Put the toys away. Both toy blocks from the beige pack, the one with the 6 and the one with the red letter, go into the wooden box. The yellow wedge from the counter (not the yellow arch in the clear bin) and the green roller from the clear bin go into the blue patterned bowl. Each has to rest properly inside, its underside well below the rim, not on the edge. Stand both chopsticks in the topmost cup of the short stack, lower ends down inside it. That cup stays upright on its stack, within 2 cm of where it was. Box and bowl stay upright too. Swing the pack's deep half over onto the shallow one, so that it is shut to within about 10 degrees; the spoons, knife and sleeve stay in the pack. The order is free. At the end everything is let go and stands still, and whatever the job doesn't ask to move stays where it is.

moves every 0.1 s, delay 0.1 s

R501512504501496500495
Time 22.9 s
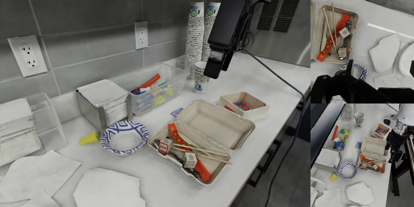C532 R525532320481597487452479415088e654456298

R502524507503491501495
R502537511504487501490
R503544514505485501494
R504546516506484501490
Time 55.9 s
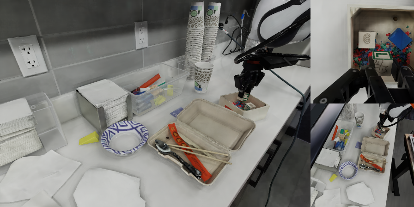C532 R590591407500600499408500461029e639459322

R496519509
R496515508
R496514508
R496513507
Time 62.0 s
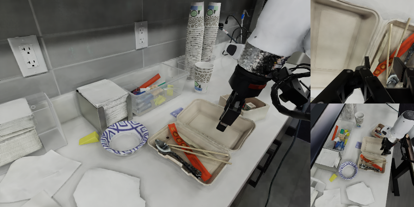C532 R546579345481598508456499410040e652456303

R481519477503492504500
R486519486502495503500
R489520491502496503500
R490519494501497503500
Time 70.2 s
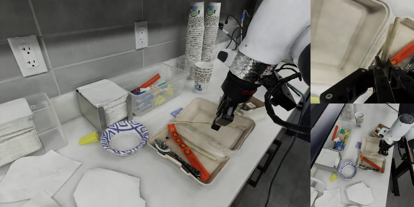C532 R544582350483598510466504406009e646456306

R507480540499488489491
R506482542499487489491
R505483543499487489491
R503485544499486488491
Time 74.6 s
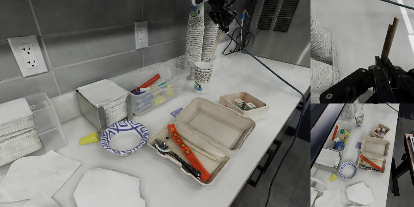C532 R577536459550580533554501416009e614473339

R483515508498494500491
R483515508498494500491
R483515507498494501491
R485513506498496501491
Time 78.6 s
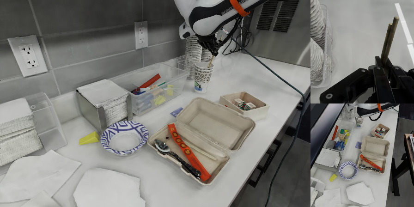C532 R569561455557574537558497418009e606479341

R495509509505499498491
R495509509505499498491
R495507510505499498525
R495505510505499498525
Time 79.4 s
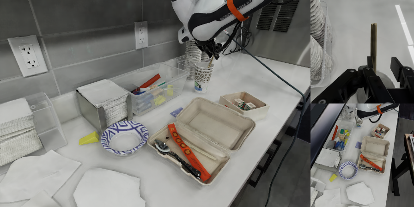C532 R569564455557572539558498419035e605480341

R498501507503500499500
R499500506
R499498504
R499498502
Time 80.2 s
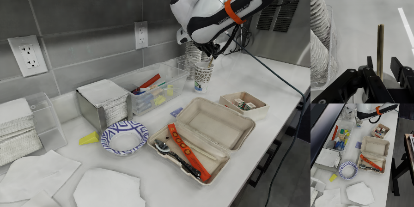C532 R568564457558570542558500419035e604482342

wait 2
R493491494
R485482489499500501500
R473478485497499505500
R464478481494498510500
R458487481490497516500
R457495482487496520500
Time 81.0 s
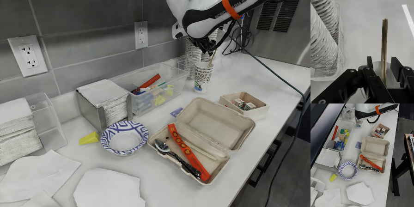C532 R561560456555572543559503420035e603482341

R457501485485495523500
R457505489485493526500
R457506492485493527500
R457506492486493527500
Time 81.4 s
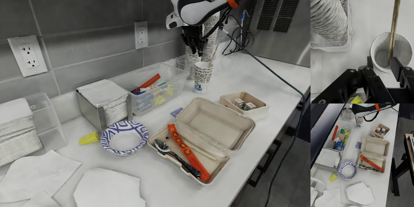C532 R546561451535587535562507422035e604481342

R456505490486493527500
R454504489486492527500
R453506489487492526505
R452508491487493526505
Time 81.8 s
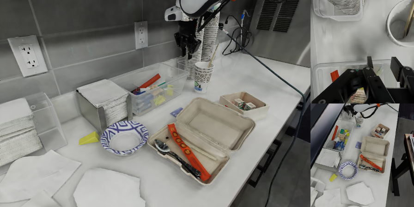C532 R535563450513596526563512424035e607481345

R454515494489493524506
R455522497490494522500
R459529500492495518500
R462534502493496514500
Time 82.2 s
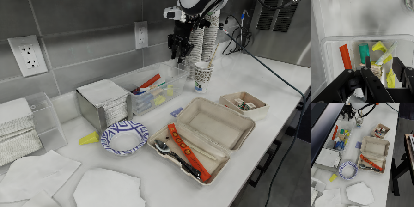C532 R522568447488598514564519426040e608484349

R467535504495496510500
R471535505497497508500
R475532506498498506500
R479527506498498505500
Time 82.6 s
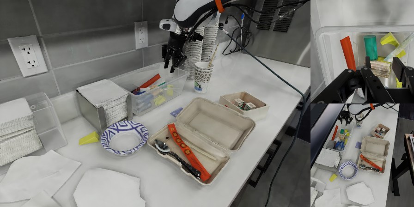C532 R514580447481598510564520426040e606490354

R484517505498498505500
R485513505499498505500
R487510504499499505500
R488509503499499504500
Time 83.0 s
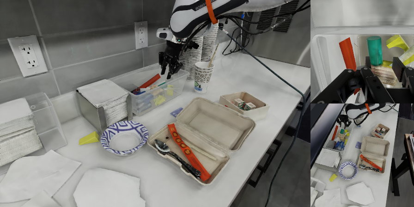C532 R511588448480597509564520426040e603496356

R489505502499499504500
R490504502499499504500
R490503501499499504500
R490504501499499504500
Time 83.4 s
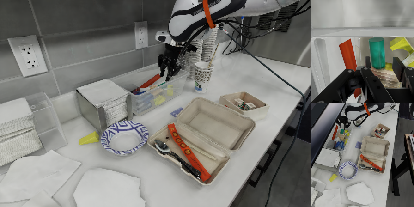C532 R510591449479597510564521426040e602498357

R490503501499499503500
R490504501499499503500
R490504501499499503500
R491502500499499503500
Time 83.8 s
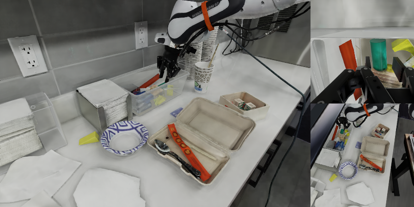C532 R509593449479597509564521426040e602500358

R492500500499499503500
R492498500499499503500
R493497499499499503500
R493497499499499503500
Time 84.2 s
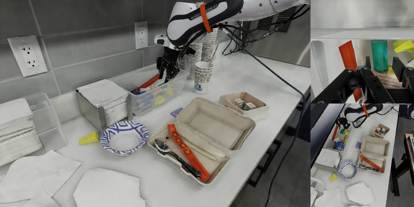C532 R508594450479597509564521426040e601501358

R494497499499499503500
R494497499499499503500
R496498500
hold
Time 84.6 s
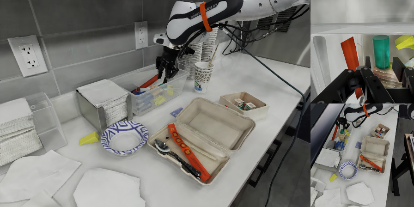C532 R507593449478597509564522427040e601501358

hold
hold
hold
hold
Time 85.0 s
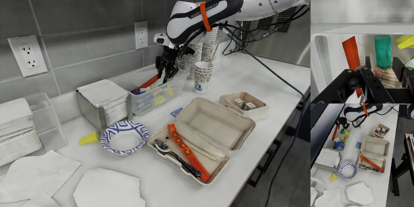C532 R507593450476597508564522427040e601502359

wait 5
R499506499
R498511498
R497517497
R497520497500501500500
R498515497
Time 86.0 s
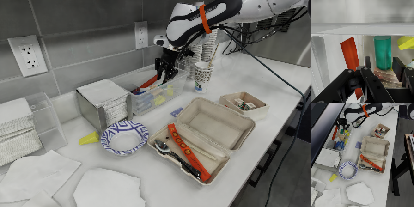C532 R506595449476597508564522427040e601502359

R499514498
R499511498
R500509498
R500509498
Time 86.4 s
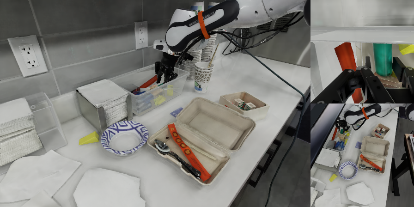C532 R506600449476597508564522427040e600505360

R500510498
R500508498
R500508497
R500508497
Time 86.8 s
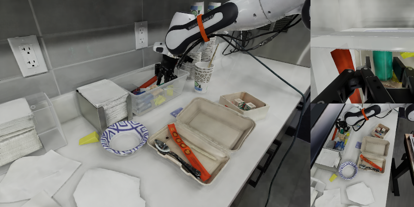C532 R506603449476597508564522426040e600506360

R500505497
R500504498
R500502498
R500501498
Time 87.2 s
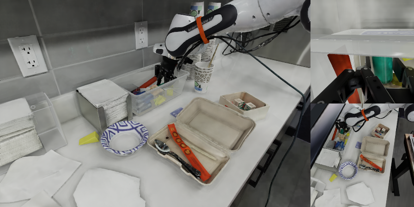C532 R506604449476597508564522426040e600506360

R500500498
R500500498
R500500498
R500500498
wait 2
R502501500
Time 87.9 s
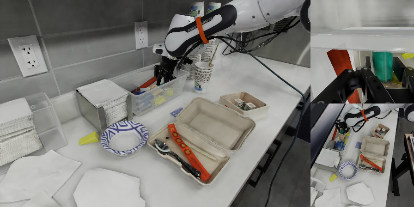C532 R505604449476597508564522427040e600506360

R502501500
R502500500
R502500500
R502500500
R502500500
hold
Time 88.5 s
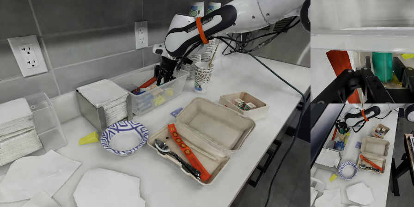C532 R505605449476597508564522426040e600506360

hold
R502500499500500499460
R502500499500500499460
R502500499500500499463
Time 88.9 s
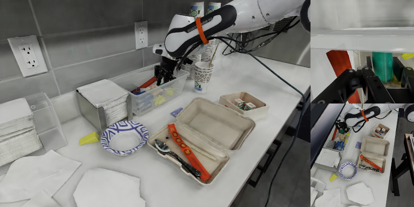C532 R505604449476597508564522426037e599506360

R501500499500500500471
R501499499500500500471
R501499499500500500471
hold
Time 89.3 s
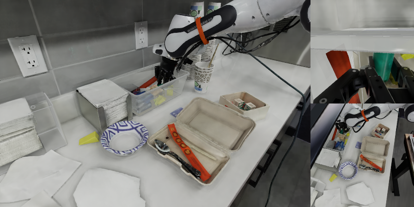C532 R505605449476597509564522426030e599506360

hold
hold
hold
R503487500
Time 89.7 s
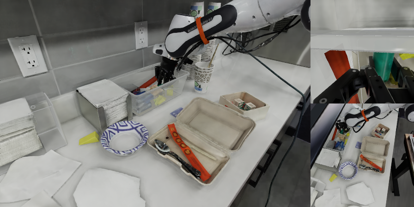C532 R506605448476597509564522426030e600506360

R507474499
R510461498
R513452497
R516449494
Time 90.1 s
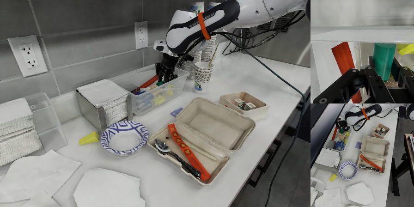C532 R506601449476597510563523426030e600503359

R518449492
R518450491
R518452491497499499490
R517453488497500499490
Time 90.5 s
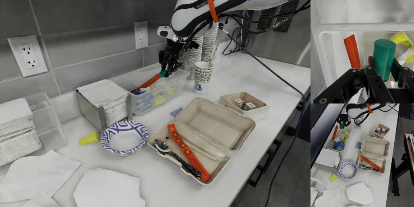C532 R510584449476596511563524426030e605493355

R515454485
R511462473498501498490
R508468463498503497490
R504480453499504496490
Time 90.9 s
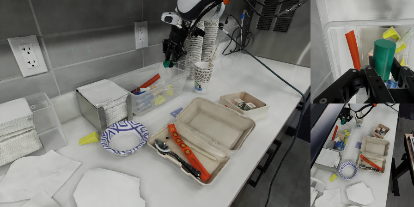C532 R514572446476597510562523425030e608486352

R501489448499505495490
R501495447500505495490
R501498449501505495490
R501498453502506496490
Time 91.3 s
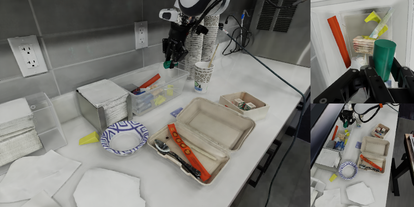C532 R514568432480598509559519422030e611478344

R500498454503506496490
R498497455503506496490
R496497455503506497490
R492497456503506497490
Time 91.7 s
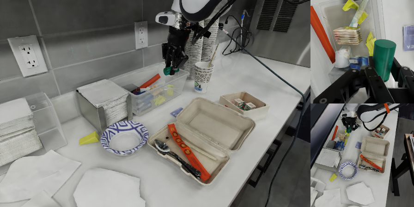C532 R513569417485598510555517418030e612473337

R489498458502506498490
R486499459502505498490
R483499461502505499490
R479500462502505499490
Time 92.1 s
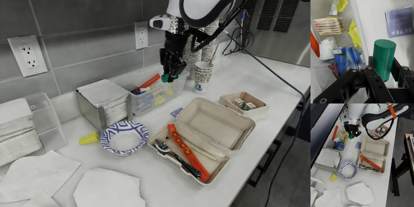C532 R511570403489599511549515414030e613470331

R476501463501506500490
R472502465501506501490
R469502466500506501490
R465503468500505501490
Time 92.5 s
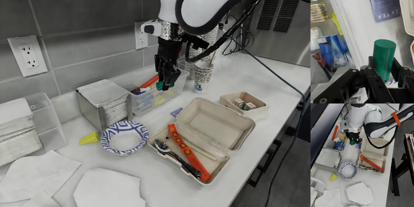C532 R506572388491599511543514411030e611469327

R462505470500505502490
R458508472499505502490
R454509474499505502490
R451509475499505502490
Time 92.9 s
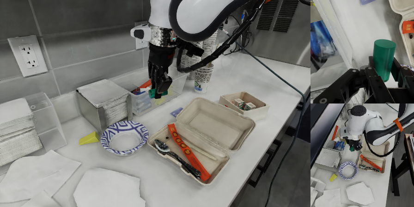C532 R499574377490599510537513408030e609470324

R449510475499505503490
R448512475499505503490
R448514476499505503490
R450519478499504503490
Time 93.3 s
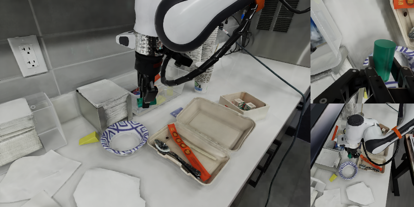C532 R489577367489599508531511406030e603473324

R452524480499504502490
R457531485499503502490
R461535489
R467536494
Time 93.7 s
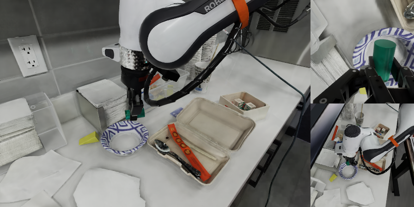C532 R481584360488599507526510404030e597478323

R472533498
R476523501
R479518503
R480515503
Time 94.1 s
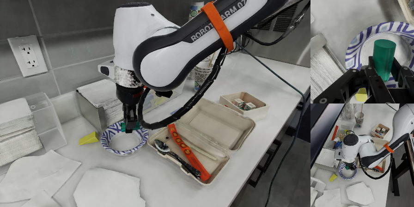C532 R478594358488599506526509404030e592483324

R481514503
R482510502
R483509502
R483509502
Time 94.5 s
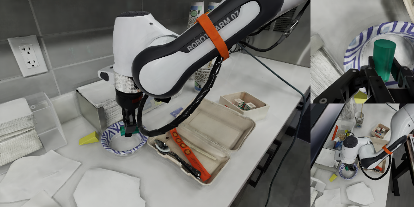C532 R477598358488599506525509404030e590485325

R483509502
R483509502
R483509502
R483509503
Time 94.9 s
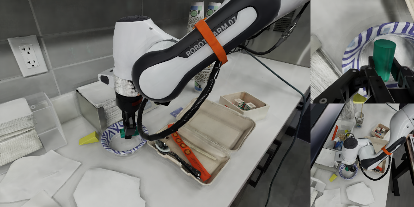C532 R477600358488599506525509404030e589486325

R483507503
R483505503
R484503503
R484502503
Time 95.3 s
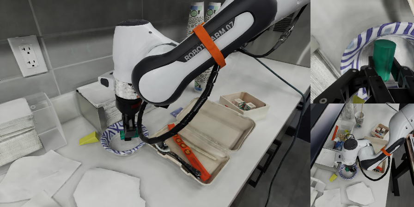C532 R476602358488599506526509404030e589487325

R485501502
R488499502
R492497501
R496497501
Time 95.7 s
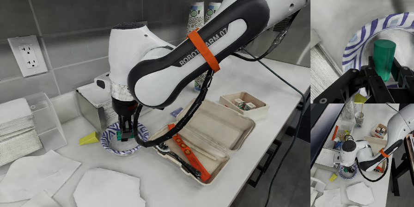C532 R473603358487599507526510404030e587490326

R500497500
R503498500
R504499499
R504500499
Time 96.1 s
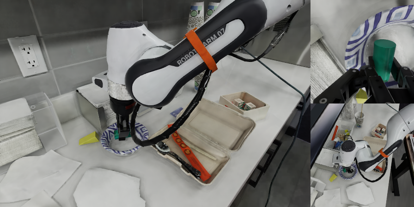C532 R472602358486599508526511404030e586490326

R504500499
R504499500
R503499500
R503499500
R502499500
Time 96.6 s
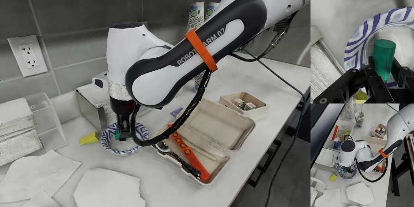C532 R472602358487599507526510404030e586490326

R502498500
R502498499
R502499499
R502499499500500500514
R502499500500500500509
R502499500500500500509
R502499500
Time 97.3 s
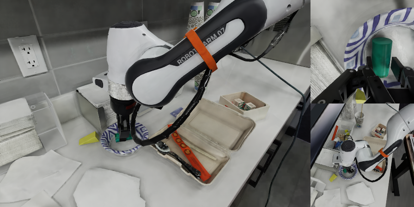C532 R472602358487599507526510404038e587490326

R502499499
hold
hold
hold
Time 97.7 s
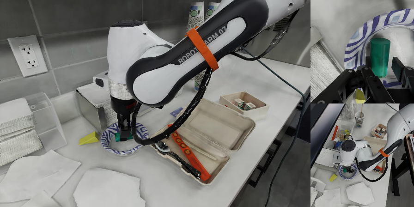C532 R473602358487599507526510404039e587490326

hold
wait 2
R499487500
R499475500
R499462500
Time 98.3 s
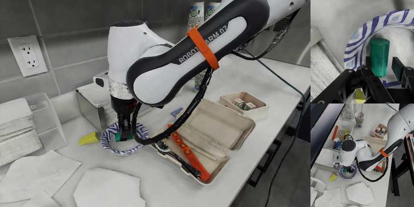C532 R473601358487599507526510404039e587489326

R500453500
R499450500
R499450500
R493454499500500500500
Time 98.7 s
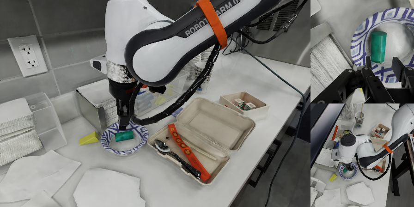C532 R473590358487599508526511404039e591485324

R487457497502499500500
R474470494506496500500
R462481491511494500500
R453493488515493499507
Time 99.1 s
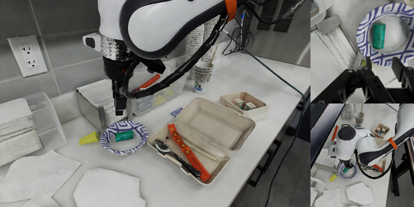C532 R471574357487598511528515405039e593482322

R446502488516494499507
R443513493517494499507
R442520498517494499500
R450529506513496500500
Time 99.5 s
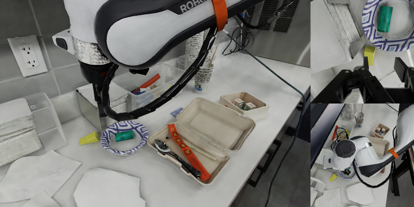C532 R460572352486596524535528411047e587487318

R457535511510497500500
R468538515506499500500
R475535516504499501500
R481526512503499501500
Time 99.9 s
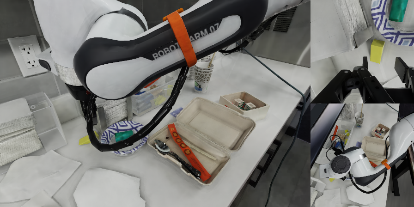C532 R452580354486594531538534414047e579498317

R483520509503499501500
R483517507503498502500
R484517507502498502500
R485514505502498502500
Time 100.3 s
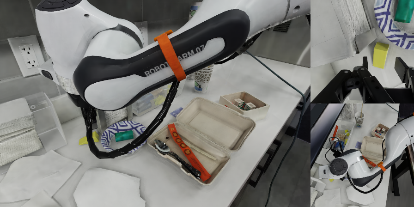C532 R451586356487594533537535414047e576503317

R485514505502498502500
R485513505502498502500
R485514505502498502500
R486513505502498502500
